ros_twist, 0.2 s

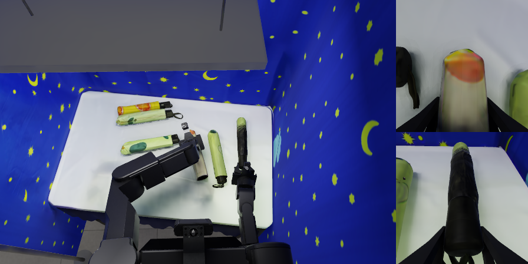R 432 -230 39, 90 -8 -43, -9 -100 0, 40. L 551 -7 38, 54 -7 -84, 22 -95 22, 52. Camera -7 2 1287, 44 -3 -90, -3 -100 1

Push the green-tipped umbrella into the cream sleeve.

right_twist: {linear: {x: -0.089, y: 0.012, z: 0.068}, angular: {x: 0.01, y: -0.10, z: 0.01}}
right_gripper: {position: 0.000}
left_twist: {linear: {x: 0.000, y: 0.000, z: 0.000}, angular: {x: 0.00, y: 0.00, z: 0.00}}
left_gripper: {position: 0.048}
